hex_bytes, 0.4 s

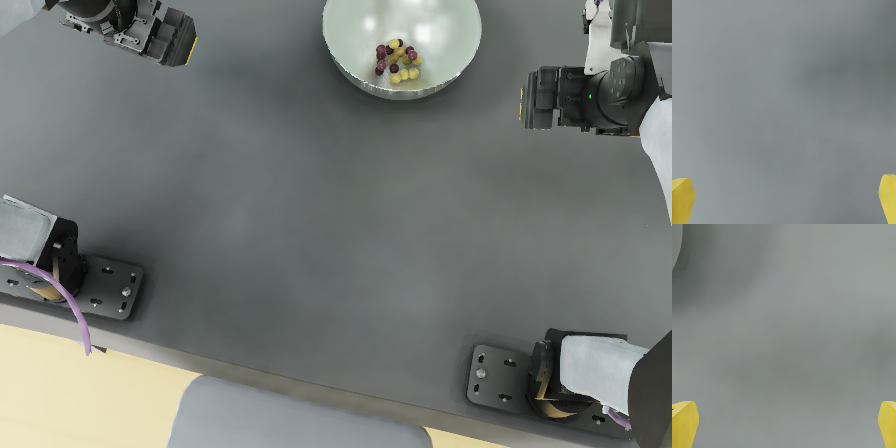R 281 694 398, 4 91 42, 100 -1 -6, 89. L -229 706 505, 13 94 32, 92 0 -39, 90. Camera 858, 0 94 35, 100 0 0

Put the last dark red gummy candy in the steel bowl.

7FF8008048008008000828008027FE7EA7FA7FE070
